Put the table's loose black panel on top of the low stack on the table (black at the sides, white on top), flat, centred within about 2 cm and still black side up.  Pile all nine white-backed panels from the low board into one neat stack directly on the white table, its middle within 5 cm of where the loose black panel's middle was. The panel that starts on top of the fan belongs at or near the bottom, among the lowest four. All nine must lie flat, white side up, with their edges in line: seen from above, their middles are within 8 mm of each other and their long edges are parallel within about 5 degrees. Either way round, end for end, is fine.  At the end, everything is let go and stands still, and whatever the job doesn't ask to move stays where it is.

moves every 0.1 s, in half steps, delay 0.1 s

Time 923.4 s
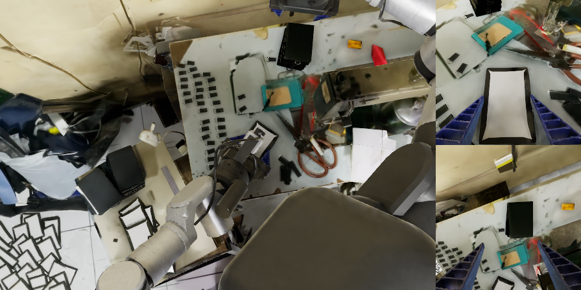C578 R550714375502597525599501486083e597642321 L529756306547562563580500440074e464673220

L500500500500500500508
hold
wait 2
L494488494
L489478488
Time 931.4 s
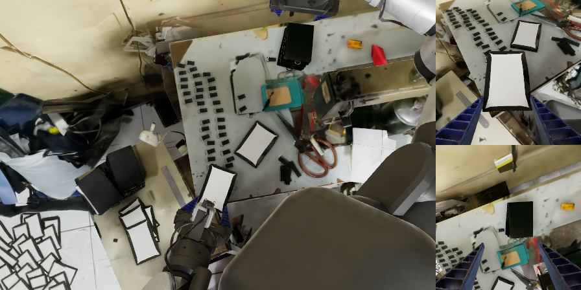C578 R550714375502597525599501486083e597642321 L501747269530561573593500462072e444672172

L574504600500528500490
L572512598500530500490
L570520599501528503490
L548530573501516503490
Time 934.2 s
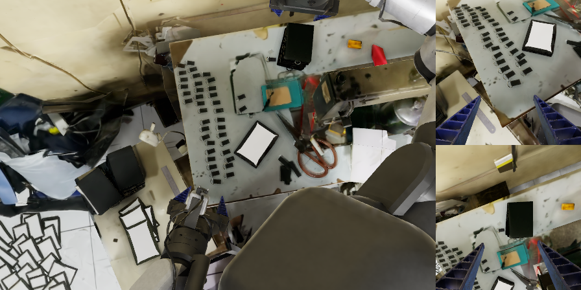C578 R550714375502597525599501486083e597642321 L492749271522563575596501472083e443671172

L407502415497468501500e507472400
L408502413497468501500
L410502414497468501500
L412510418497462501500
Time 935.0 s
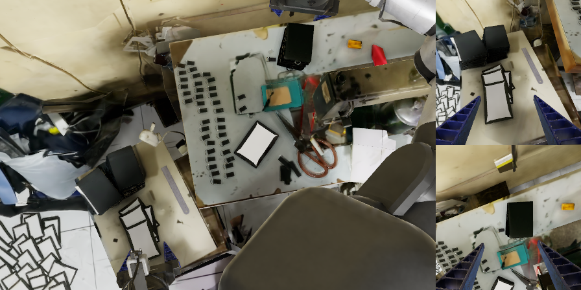C578 R550714375502597525599501486083e597642321 L455756238482565574597502522083e455667139

L477624473497472501500
L494600484496480500500
L493570486496486500500
L493532496499492502500
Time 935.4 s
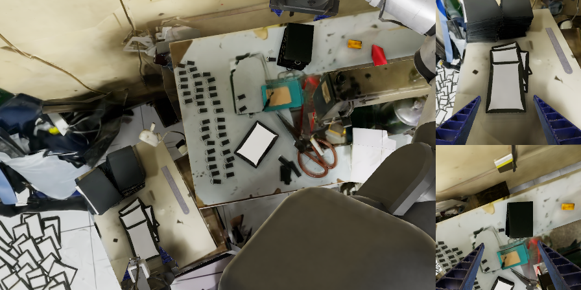C578 R550714375502597525599501486083e597642321 L451776234470566569593503537083e469679141

L499512494
Le493498503
Le491498504
hold
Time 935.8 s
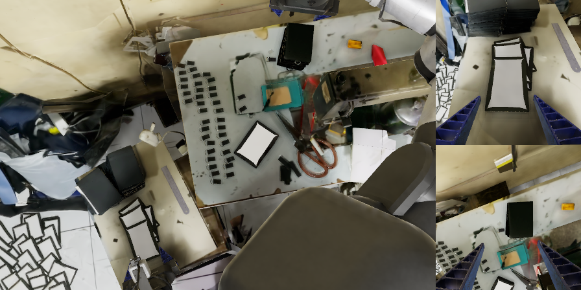C578 R550714375502597525599501486083e597642321 L451779233468566568592503540083e472681142

hold
hold
hold
hold
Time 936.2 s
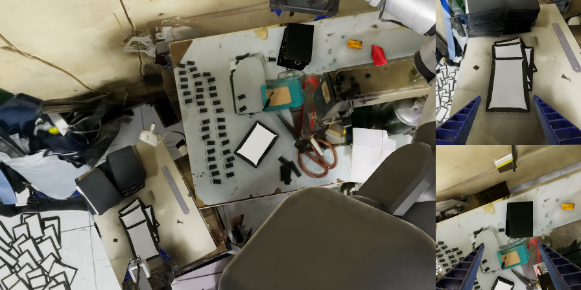C578 R550714375502597525599501486083e597642321 L450779233468566568592503540083e472681142

hold
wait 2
L499512502500504500500
L499522502501508498500
L499522502
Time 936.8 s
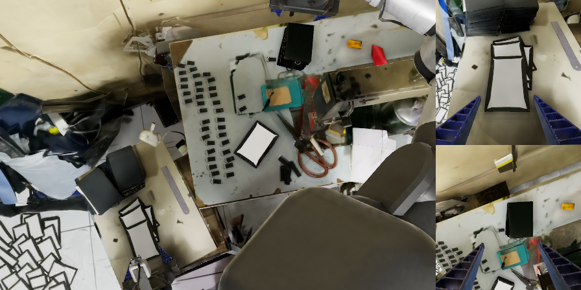C578 R550714375502597525599501486083e597642321 L451780234470566569593503538083e472682143

L497518498
L502512497
L501508498
L503506499
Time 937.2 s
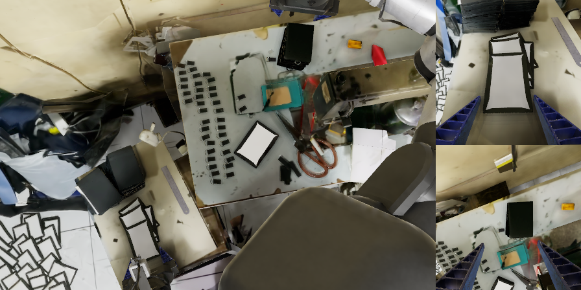C578 R550714375502597525599501486083e597642321 L450783233471566569593503536083e474683144

hold
hold
hold
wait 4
L500500500500500500479
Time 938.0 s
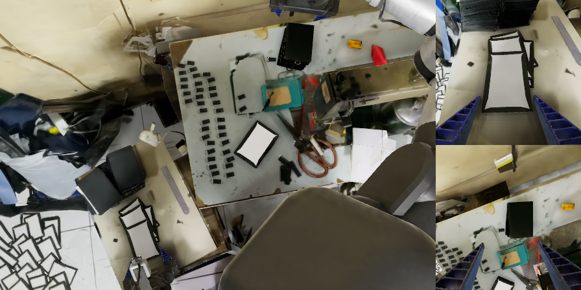C578 R550714375502597525599501486083e597642321 L450784233471566569593503537083e474684144

L500500500500500500479
L500500500500500500488
L500500500500500500489
L500500500500500500489
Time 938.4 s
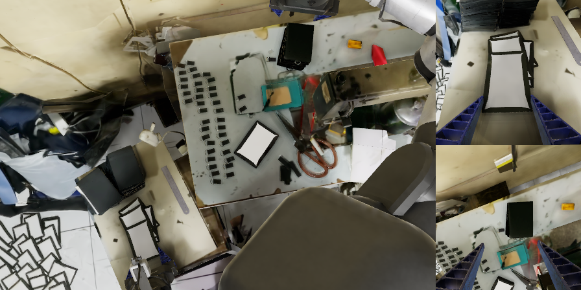C578 R550714375502597525599501486083e597642321 L450784233471566569593503537073e474683144

L500500500500500500489
L500490500
L500482500
L499466502
L500456504
L501470506
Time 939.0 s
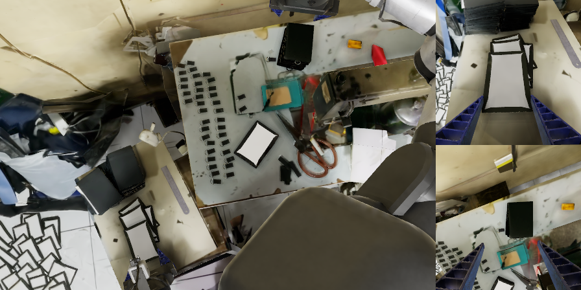C578 R550714375502597525599501486083e597642321 L450780233471566569593503537073e471681142

L501488506
hold
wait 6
L503472502500502500490
L505444503500504500490
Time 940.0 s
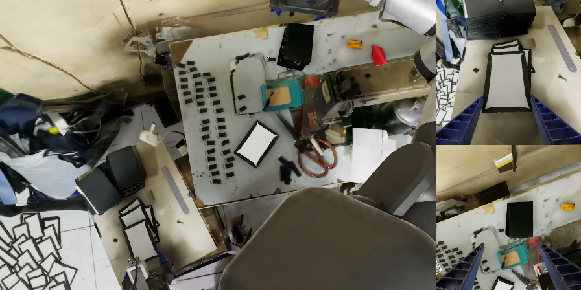C578 R550714375502597525599501486083e597642321 L450776233471566569593503536073e468678141

L512410515502510501490
L520392520503512499490
L541396540503512499490
L558408554503512499490
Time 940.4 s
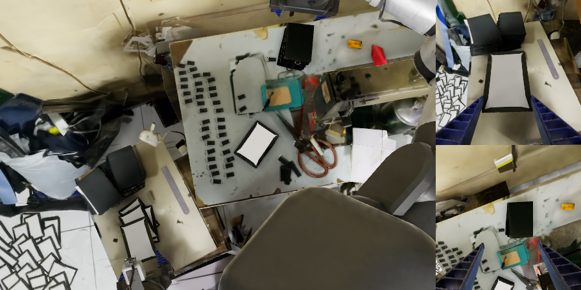C578 R550714375502597525599501486083e597642321 L453759235474566570595504531073e458669138

L572434565505528496490
L574458566505544496490
L579480574503542499490
L584490580503536499490
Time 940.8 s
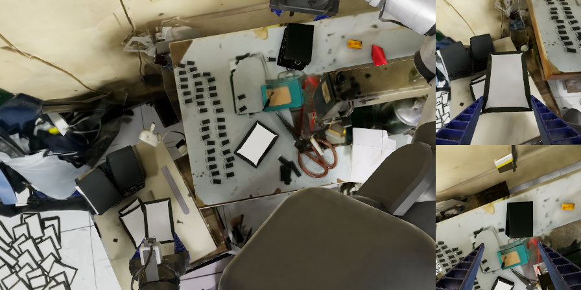C578 R550714375502597525599501486083e597642321 L467747248492565575600502509073e449666145

L590496581502534497490
L587500579503534499490
L587500579503534499490
L587500579501532498490
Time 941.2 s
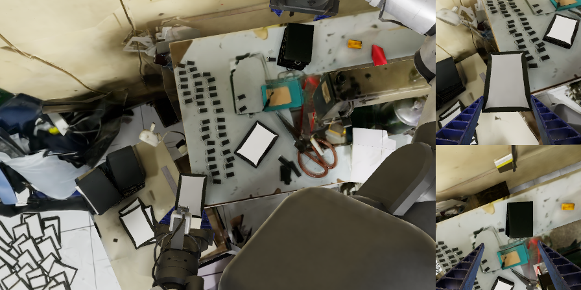C578 R550714375502597525599501486083e597642321 L486747264512564576599500484073e445671163

L585498583503532499490
L586498581503534499490
L581502578503538499490
L579504577504540500490
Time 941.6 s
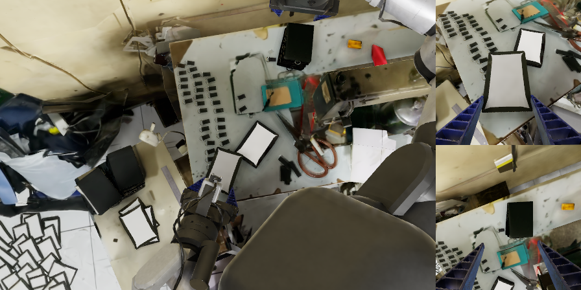C578 R550714375502597525599501486083e597642321 L505746281531563571592499461073e444672186

L569512570503534502490
L566518568502528501490
L548530555502514501490
L534536543
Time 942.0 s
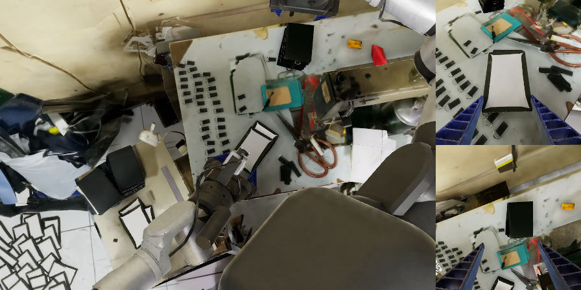C578 R550714375502597525599501486083e597642321 L520749295547562563581499441073e449668209

L518534521
L510522511
L501512503
L504504500
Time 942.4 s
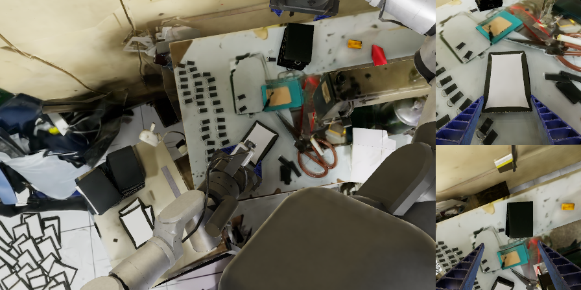C578 R550714375502597525599501486083e597642321 L523754299547562563581500441073e456671214

hold
hold
hold
hold
hold
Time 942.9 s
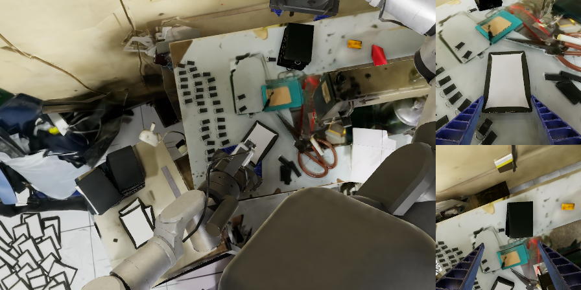C578 R550714375502597525599501486083e597642321 L524755299547562563581500441073e456671214

hold
hold
L500500500500502500514
L500500500500502500511
L499498502500500500508
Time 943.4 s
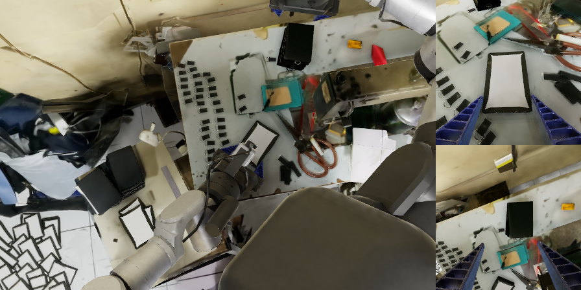C578 R550714375502597525599501486083e597642321 L524755299547562563580500440079e456671214

hold
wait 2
L493490493
L487478487
L463470472
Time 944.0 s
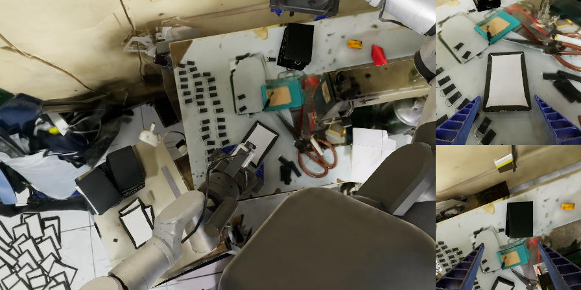C578 R550714375502597525599501486083e597642321 L523753298547562563580499440083e454670212

L448464459
L429476452499480502500
L428486449499462502500
L422496436497456498500
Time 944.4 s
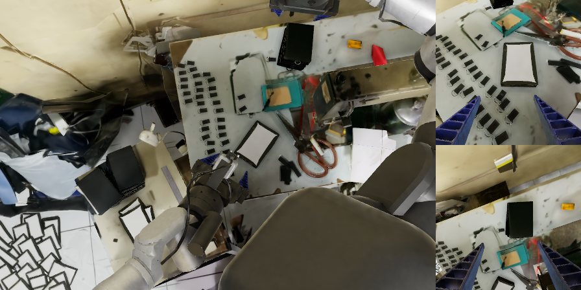C578 R550714375502597525599501486083e597642321 L510748290540563567586501448083e445668201

L408498432498458499500
L399502428497460501500
L401502428498462499500
L398500430500464500500
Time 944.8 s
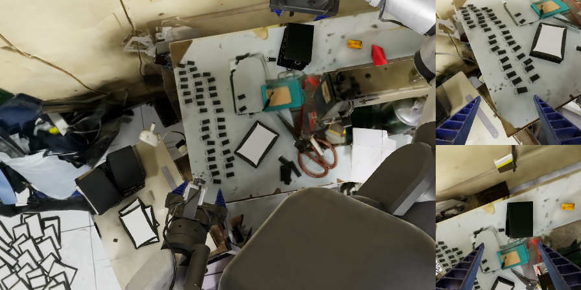C578 R550714375502597525599501486083e597642321 L490748276518564575597501476083e444672176

L396504429497462501500
L396504429497462501500
L398504430499462502500
L404516434497456501500
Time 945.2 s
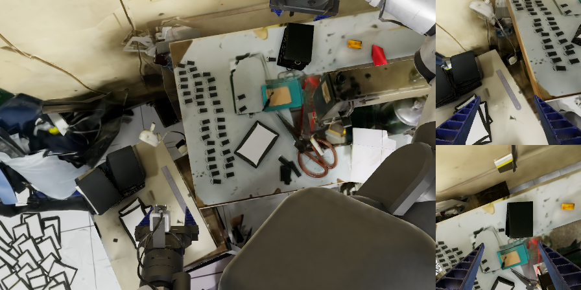C578 R550714375502597525599501486083e597642321 L468749262497564576600501504083e446671157

L413524440497450501500
L427558447497460501500
L437588453497470501500
L459614467496474502500
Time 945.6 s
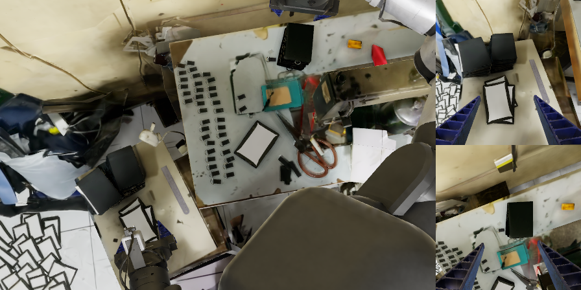C578 R550714375502597525599501486083e597642321 L451757251474565571594502533083e455674149

L479626482496472502500
L494602487497478501500
L493572486497486501500e537532531
L494536491497494501500e510512518
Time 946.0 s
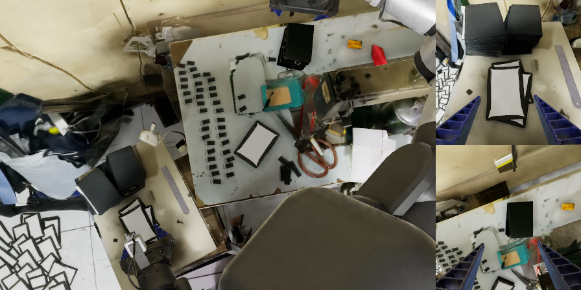C578 R550714375502597525599501486083e597642321 L447778248461565565587503549083e468685153

L498512499
hold
hold
hold
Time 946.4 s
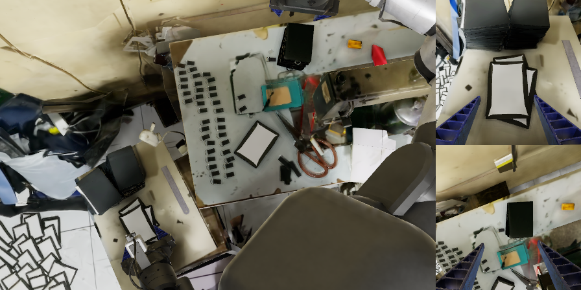C578 R550714375502597525599501486083e597642321 L447780247460566564587504550083e469687155

hold
L498510503
L498522506
L497520505
L496516502
L496510502
